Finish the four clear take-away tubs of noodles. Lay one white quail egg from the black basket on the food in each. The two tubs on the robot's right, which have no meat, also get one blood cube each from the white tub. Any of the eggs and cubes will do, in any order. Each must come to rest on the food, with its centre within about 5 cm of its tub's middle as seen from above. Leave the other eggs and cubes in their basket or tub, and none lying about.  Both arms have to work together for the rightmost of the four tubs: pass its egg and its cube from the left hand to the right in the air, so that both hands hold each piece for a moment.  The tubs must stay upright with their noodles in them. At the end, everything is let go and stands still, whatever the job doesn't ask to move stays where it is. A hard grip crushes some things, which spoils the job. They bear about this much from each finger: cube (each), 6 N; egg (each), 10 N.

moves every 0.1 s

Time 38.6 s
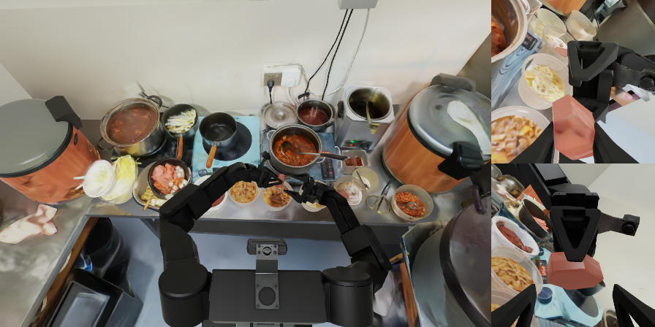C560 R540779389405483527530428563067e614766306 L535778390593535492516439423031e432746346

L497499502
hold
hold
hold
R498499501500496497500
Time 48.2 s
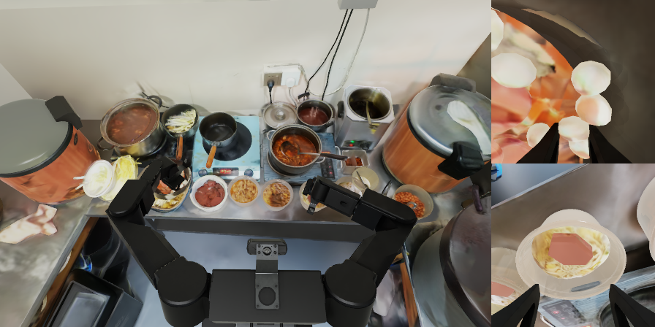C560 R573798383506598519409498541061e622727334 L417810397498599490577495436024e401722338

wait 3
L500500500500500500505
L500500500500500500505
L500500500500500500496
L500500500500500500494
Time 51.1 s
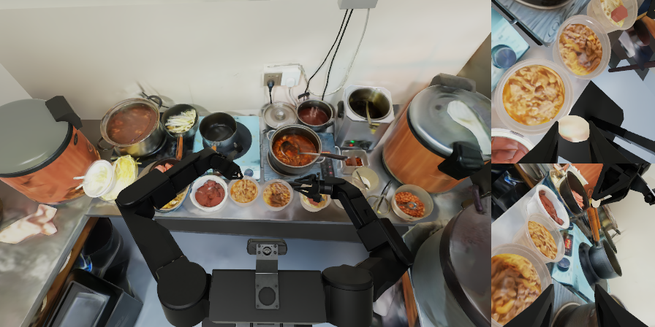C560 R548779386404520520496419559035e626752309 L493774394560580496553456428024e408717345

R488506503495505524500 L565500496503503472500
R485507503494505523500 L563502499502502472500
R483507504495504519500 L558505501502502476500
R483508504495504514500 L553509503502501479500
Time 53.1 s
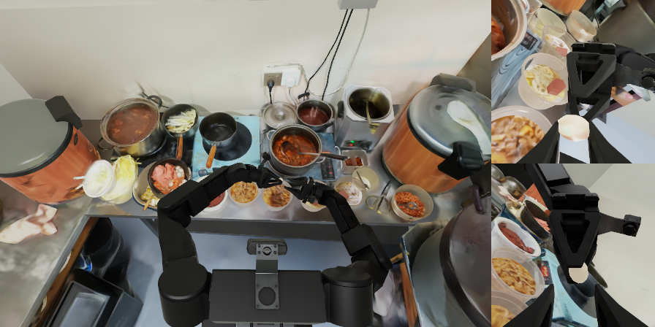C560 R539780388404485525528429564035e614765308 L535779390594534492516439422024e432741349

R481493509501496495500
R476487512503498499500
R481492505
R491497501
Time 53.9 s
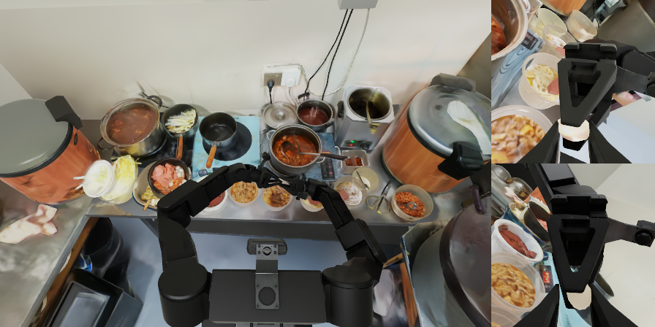C560 R532778391403486522525428564022e611765312 L535779390594535492516439422024e432741349

R501497502501500499491
hold
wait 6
L500500500500500500509
L499500499500500500509
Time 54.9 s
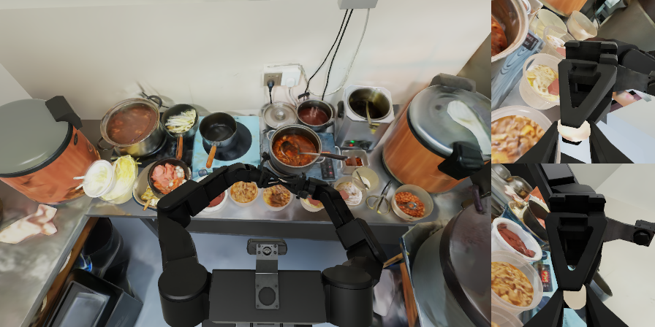C560 R532778391403487522524427564017e612764312 L535779390594534493516439422029e431741349

R510501498 L490496500499499501506
R518501496499500499500 L480493501499498502500
R529504495495501490500 L471491502494493507500
R533504494493502482500 L469490503489487513500
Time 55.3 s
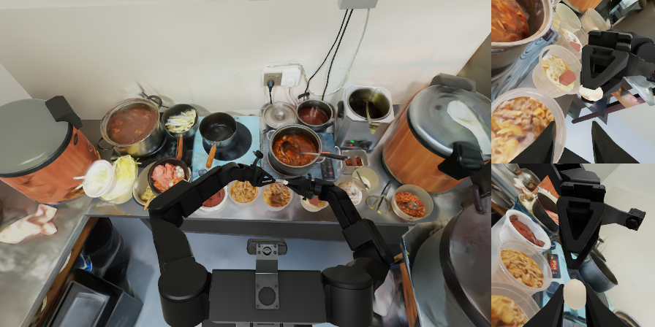C560 R540781390403500523516429568017e618759311 L525779393590544500531435430031e424738347

R547491495493502478500 L457488497490488514500
R557478497493501476500 L448489492490489513500
R565475502494501474500 L437497496488486515500
R565479502493502474500 L435499497488486515500
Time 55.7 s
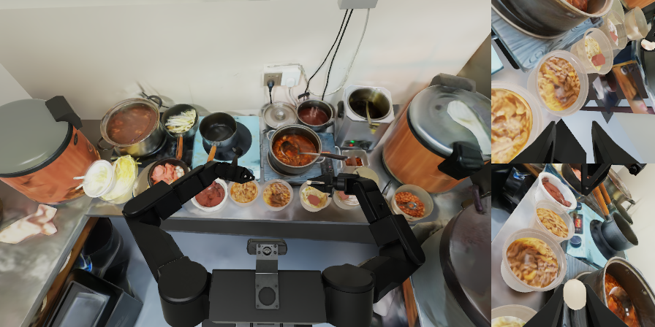C560 R565776388410538523493438578017e632742308 L501778394577563509559435452031e407729341

R560495503491502474500 L439499496489487515500
R559507504491501473500 L439502496488487515500
R559519509490503474500 L438505497487486515500
R562528511490504474500 L436507499487485516500
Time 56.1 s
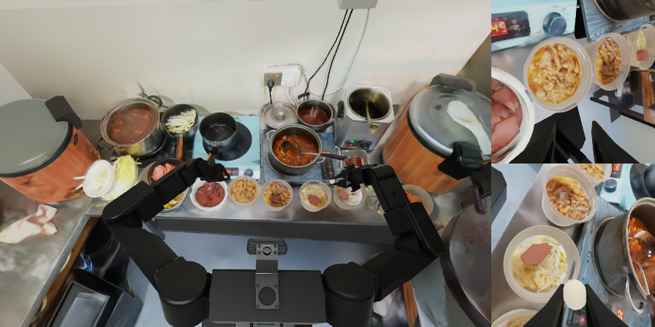C560 R589780390434573517472456585017e637727313 L475780394558581510581445480031e397720334

R560538511489504475500 L436509499487485516500
R556542512489504476500 L436510500486484516500e490487492
R551546512489505477500 L435513501486483517500
R540548512490503479500 L433514505487482518500
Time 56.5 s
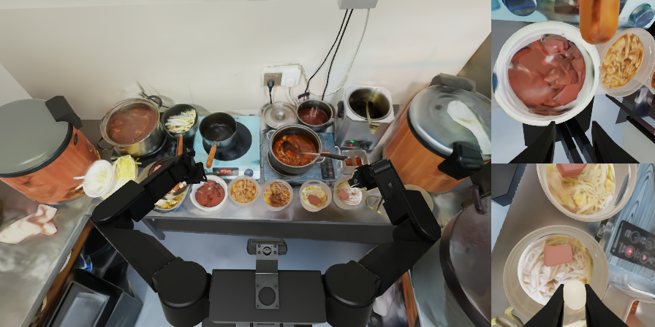C560 R614796393466594507465480591017e633722322 L450785393535594502593465509031e393715332

R521548507492502484500 L430514504486482518500
R507547502493503489500 L429516504486482518500
R495543498495501493500 L430518503486482519500
R488544493496501495500 L435518504487482518500
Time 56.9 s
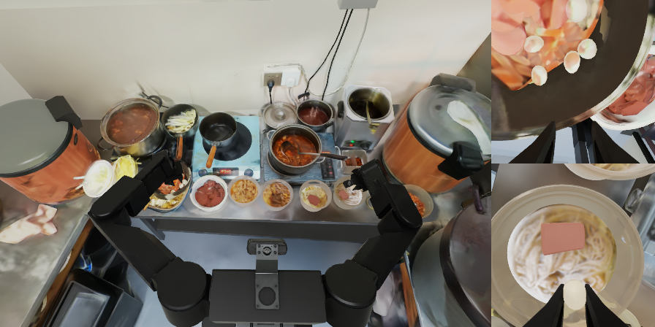C560 R618810395481598502464491593017e625726331 L421791394511599488593494537031e394711334

R491530491496500498500 L464521504489486514500
R493515493497500501500 L488526503492490511500
R498505499 L502524501495496506500
R497504500 L503523497497500502500
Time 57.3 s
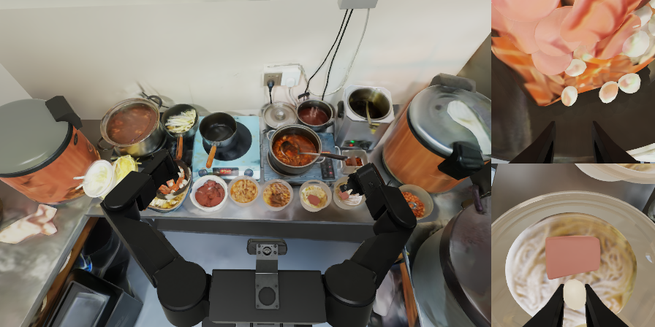C560 R617815393482598499464494593017e623729332 L416797395502598480587508548031e401713340

R497504500500500501511 L498523493
R497504500500501500511 L498522493e506506504
R496504499499500500507 L502514495e506503504
R494503499 L502506498
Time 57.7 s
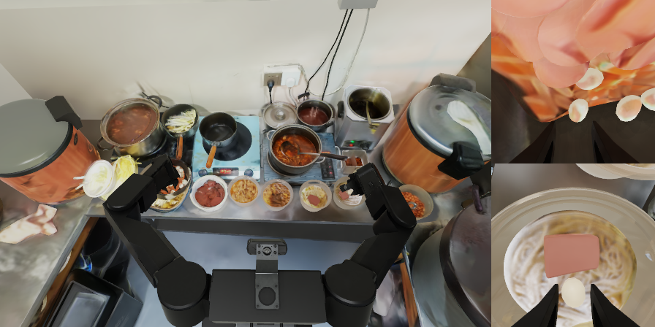C560 R617816394482598500465494593028e622729332 L414804392501598479587510549031e401715341

R496503499 L504502502
L504502502
L504501502
R500502499 L504501502
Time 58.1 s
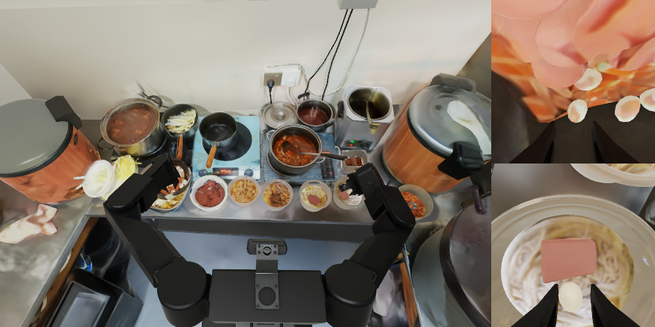C560 R616816394482598500465494593028e622729332 L414804393501598479587510549031e402715341

R500502499 L503501501
hold
hold
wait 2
R502491501 L500504500500501502500
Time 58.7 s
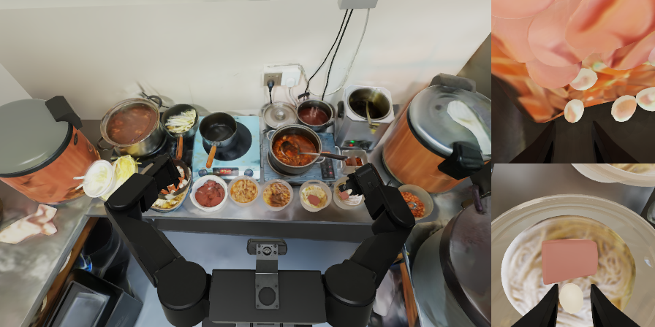C560 R616816393482598499465495593028e622729332 L415804393500598479587510548031e402715341

R504483502 L500506500501502503500
R506469505 L502508499
R508455508 L502510496
R511453507504500499500 L501512494
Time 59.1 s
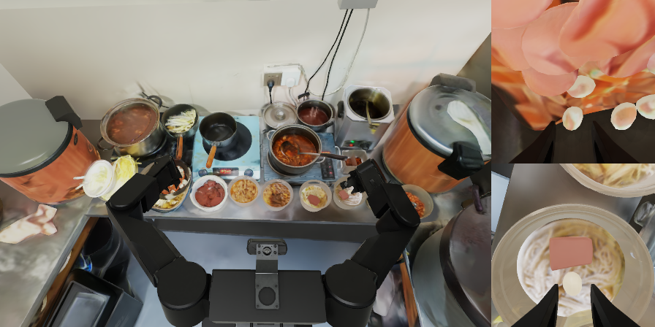C560 R616807393482598497465496594028e624725332 L415806394498598480588511547031e403716342

R508459503504500499500 L501512495
R502477501 L501511496
R500486504 L501510496
R500490505 L502507497
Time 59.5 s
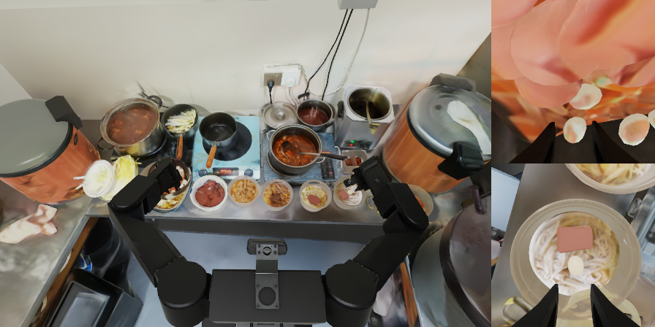C560 R617802392483599498464496593028e628722329 L414809392497598480588512547031e404718342

R501491505 L501504498
R502491504 L502502499499500499485
R502491504 L502502499499499499485
R502492504 L502502499500499499492
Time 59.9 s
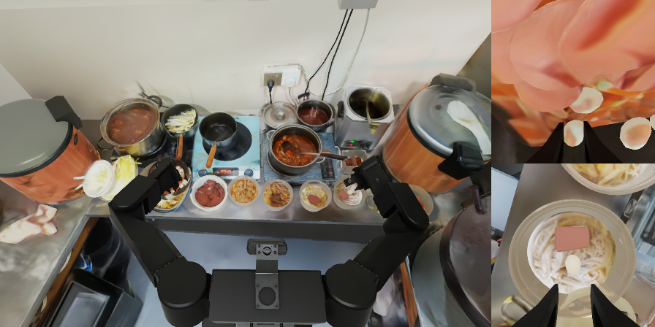C560 R617800393483598499464495593028e628721329 L414810393497598480588512547016e404719342

R502495502 L502501499
R501498500 L501502497
L501502498
L500501498
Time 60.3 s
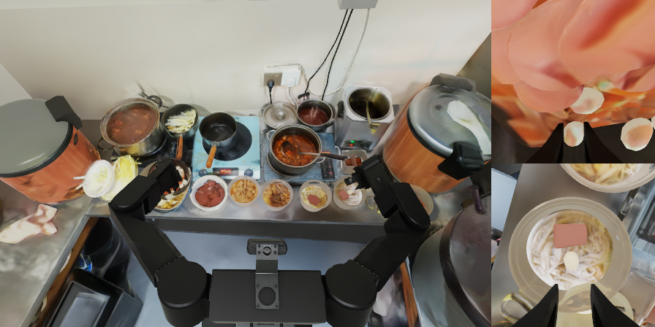C560 R618799394482598500464494593028e628721329 L414810393497598480588512547016e404719342

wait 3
L500501499500500500506
L500500499500500500506
L500500500500500500496
L501500500500501500494
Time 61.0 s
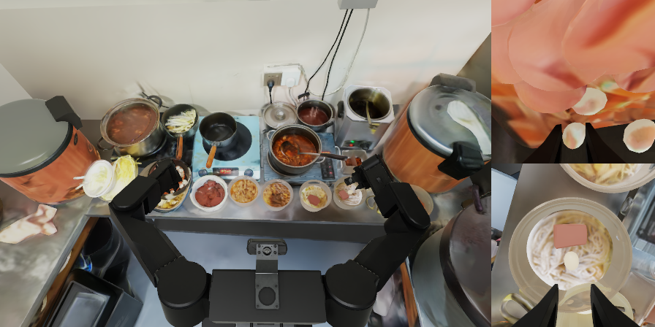C560 R618799393482598500464494593028e628721329 L414810392497598479587513547018e404719342

hold
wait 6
L499494503
L499489505
L499480508
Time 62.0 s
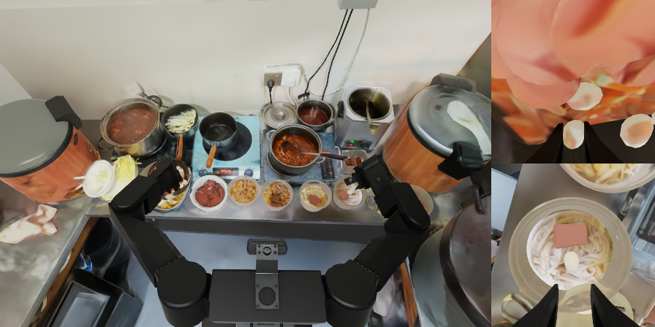C560 R618799393482598500464494593028e628721329 L416809392498598478588512546017e404718342

L499471511
L496467511
L492467509
L491479506
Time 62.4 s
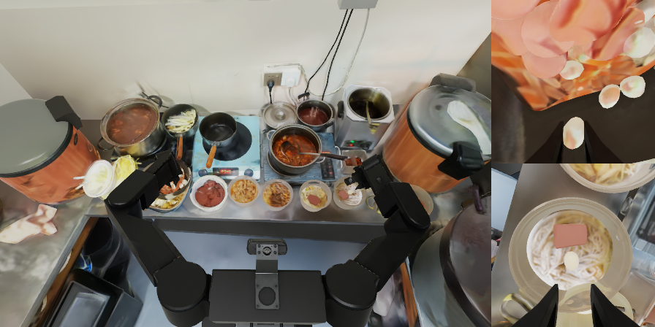C560 R618799393482598500464494593028e628721329 L417800395499598479588511546017e403713342

L493490504
L493497500
L493498500
L492498500
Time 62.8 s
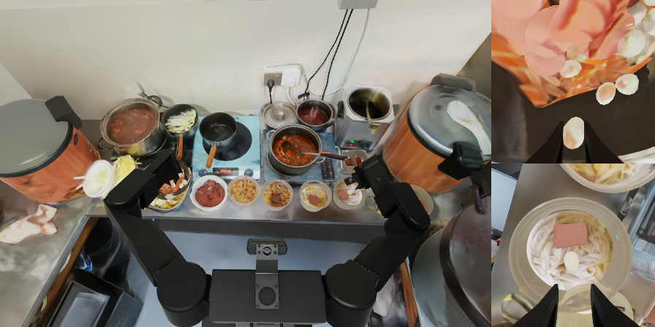C560 R618799393482598500464494593028e628721329 L417798396499598480588511545017e403712342

L492498500
L494497501
L496497502
L498498502
